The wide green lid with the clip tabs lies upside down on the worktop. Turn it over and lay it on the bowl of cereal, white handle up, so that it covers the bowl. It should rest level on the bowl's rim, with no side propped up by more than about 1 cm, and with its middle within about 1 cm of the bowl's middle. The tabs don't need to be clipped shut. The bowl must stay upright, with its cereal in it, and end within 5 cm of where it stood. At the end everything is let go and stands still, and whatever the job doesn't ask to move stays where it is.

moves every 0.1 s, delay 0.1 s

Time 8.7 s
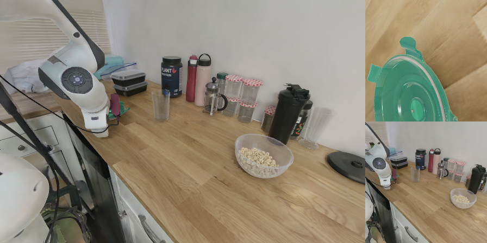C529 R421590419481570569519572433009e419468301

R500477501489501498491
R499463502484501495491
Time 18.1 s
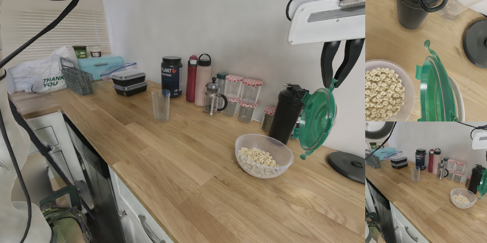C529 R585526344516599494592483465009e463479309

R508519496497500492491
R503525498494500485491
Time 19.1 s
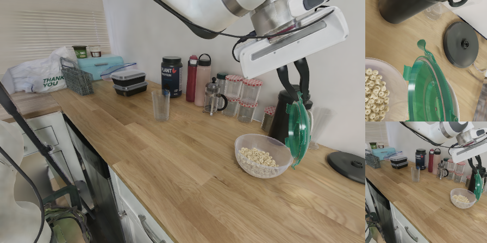C529 R571536350553582478577443471009e436469302

R455518513493499477491
R459521513493499477491
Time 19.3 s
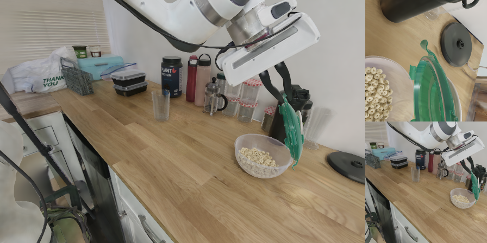C529 R564539352561575475570434473009e431468300

R461523513493498476491
R465525513493498475491
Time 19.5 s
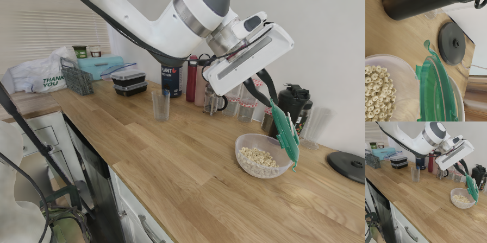C529 R559543354568567471563426476009e427468299

R468527512492497475491
R472528510492498475491
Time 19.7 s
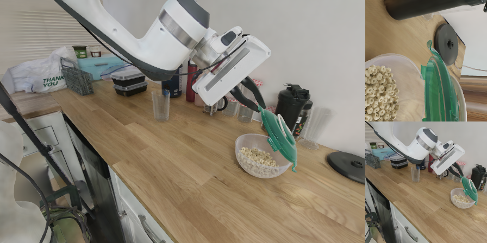C529 R554548356576558469554418480009e425468300

R475528508492498475491
R481528509493498476491
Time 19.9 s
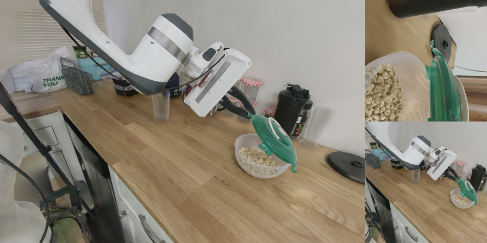C529 R549553356582547466544412484009e424468301

R487529511493497478491
R495522512496497484491
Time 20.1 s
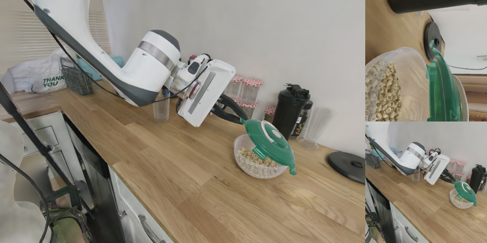C529 R545557356586536464534407488009e425468303

R499522514497497486491
R502519515497497487491
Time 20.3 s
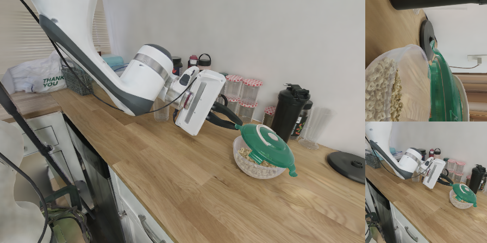C529 R544561356588530463529405490009e427468306

R502518515498496487491
R501519515498496489491
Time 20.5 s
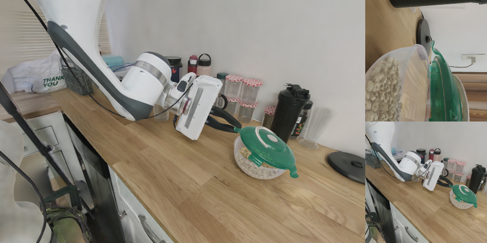C529 R544563355589524462523403493009e431469308

R501517515499496490491
R501514515499496491491
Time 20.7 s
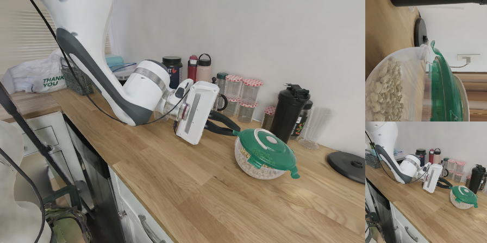C529 R544566355590520461519402494009e434470310

R501512515499495491491
R502508516500495493491
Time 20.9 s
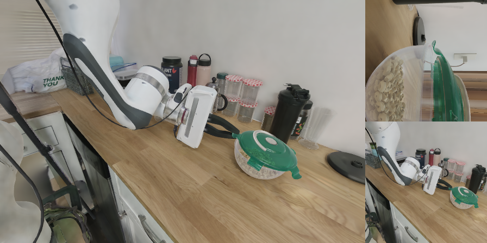C529 R543567355591516461516401496009e437470312

R502509516501495493491
R501509516501495493491
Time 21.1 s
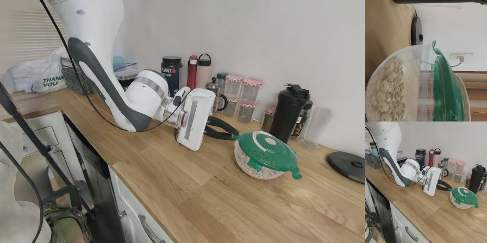C529 R543568355591514461514401497009e438471313

R501510517501495493491
R501509517501495495491
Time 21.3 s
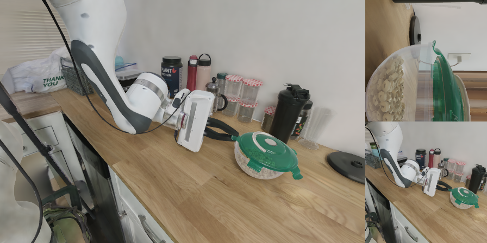C529 R543569355591511460512401498009e440471314

R502507517501495496491
R502505516502495497491
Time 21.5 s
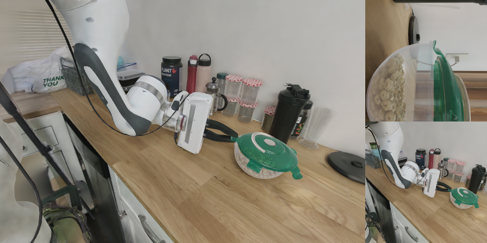C529 R543570355591510460510401499009e441472315

R503504516502495497491
R503503516502495498491
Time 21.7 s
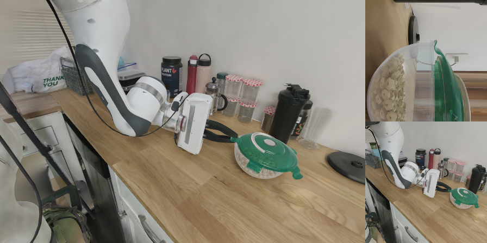C529 R543570355591510460510401499009e441472315

R503503516502495498491
R502504514502496498491
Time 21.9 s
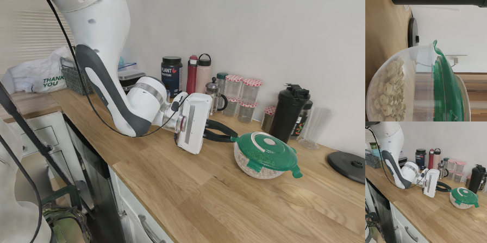C529 R543570357592509462509400499009e442472315

R502503510502497499491
R502503506
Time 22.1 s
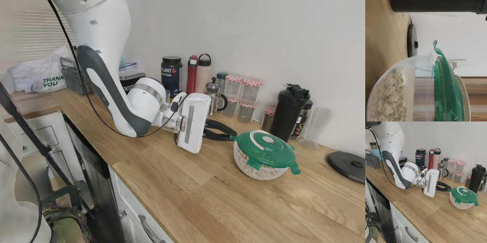C529 R543570359593508465508400498009e443473316

R503501502
R502500499
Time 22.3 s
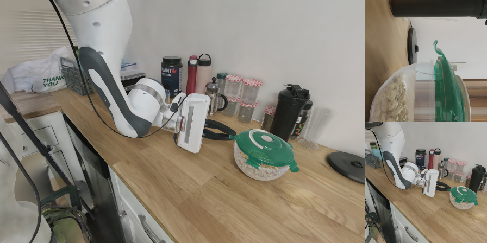C529 R543571360593508465508400497009e443473316

R501499498
hold
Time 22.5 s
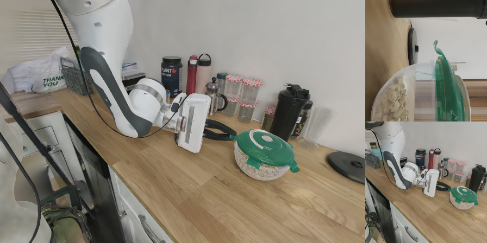C529 R544571360593508465508400497009e443473316

hold
hold
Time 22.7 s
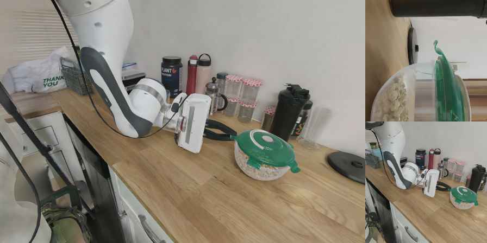C529 R544571359593509465508400497009e444473316

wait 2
R498500498
R497500497
R496500495
R494501494
R494501494
R494500494
R494500494
R494500494
R494500495
R495500495
R495499495
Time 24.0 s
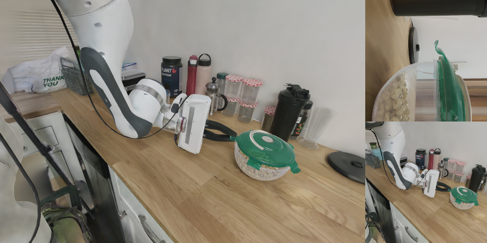C529 R543572359593509465508400497009e443473316

R496498496
R497497497
